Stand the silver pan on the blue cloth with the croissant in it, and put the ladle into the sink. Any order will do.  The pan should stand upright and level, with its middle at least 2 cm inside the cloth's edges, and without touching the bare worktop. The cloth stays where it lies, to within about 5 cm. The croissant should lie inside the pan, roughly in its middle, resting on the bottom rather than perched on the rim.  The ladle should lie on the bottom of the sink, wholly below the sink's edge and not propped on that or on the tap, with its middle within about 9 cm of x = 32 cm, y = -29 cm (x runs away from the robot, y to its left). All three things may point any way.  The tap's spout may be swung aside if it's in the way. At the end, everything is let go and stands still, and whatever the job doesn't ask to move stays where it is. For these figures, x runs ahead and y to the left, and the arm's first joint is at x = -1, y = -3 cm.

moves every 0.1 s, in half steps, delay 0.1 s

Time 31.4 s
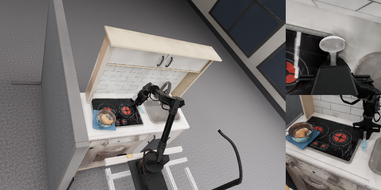C542 R592709435501600503417502444010

R497506494498500500490
R497506494498502500490
R498484496500500502490
R496462501
R494446503
R495438507
R495452511506500501490
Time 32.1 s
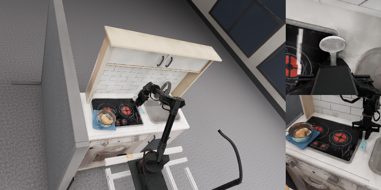C542 R592705433501600498417500444010

R495470511508500501490
R497484506
R497486504
R497486504
R497486506
R497490504
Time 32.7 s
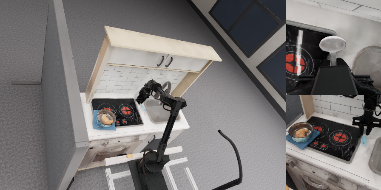C542 R592702434500600501417501445010

R498494502
R498494502
hold
hold
hold
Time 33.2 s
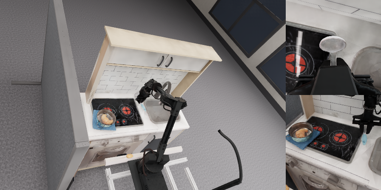C542 R591702435500600502417501445010

hold
R522502481500496500490
R544504464500492500490
R557502454500492500490
R563504456502494500490
R565504455502496500490
R563502456500496500490
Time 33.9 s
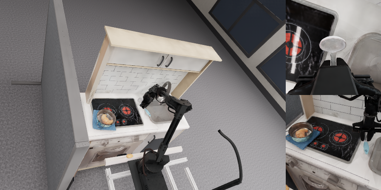C542 R599702426500600503423502437010

R565502457500494500490
R565504457500496502490
R570506463500496502490
R573506469500496500490
R576506478500496500490
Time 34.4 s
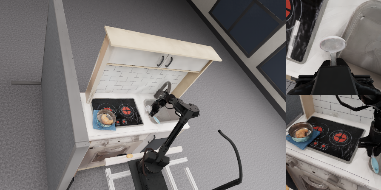C542 R615702417500600503430502429010

R577508488500496500490
R577508502498496500490
R576510511496494501490
R570514523496494501490
R564518530494494501490
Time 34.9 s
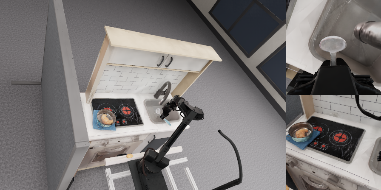C542 R632701419500600504437503423010

R554518542496492501490
R544518547496490501490
R529520553496490502490
R519520558496488501490
R495528553496488501490
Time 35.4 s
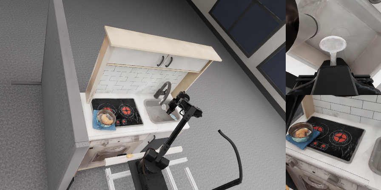C542 R641701433500600504444504417010

R472534550498488500490
R474556532498492500490
R474572519496492501490
R487578506496496502490
R496570499
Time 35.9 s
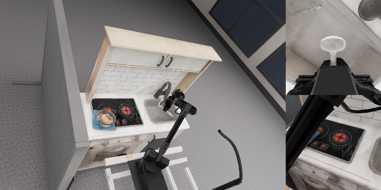C542 R638710440500600504448504414010

R499558496
R499538496
R499532496
R500532498
R499534496
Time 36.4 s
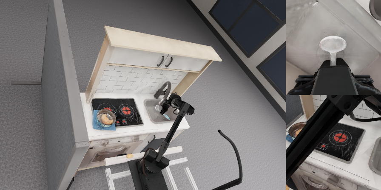C542 R638719441500600504448503414010

R499532496
R499528496
R499528496
R500526498
R500526498
